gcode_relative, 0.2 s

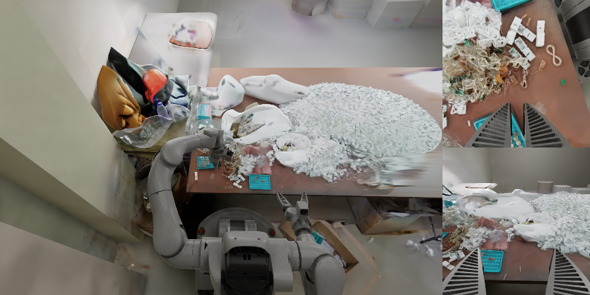R 349 -260 198, 92 0 -39, 0 -100 -1, 119. L 572 115 66, 3 -2 -100, -93 36 -3, 21. Camera -131 50 1296, 57 3 -82, 2 -100 -3

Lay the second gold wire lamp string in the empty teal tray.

T1 G91 G1 X0.0 Y0.0 Z0.0 A0.0 B0.0 C0.0 S119.3
T2 G91 G1 X-5.9 Y-4.8 Z-7.9 A0.3 B0.7 C-1.9 S20.8
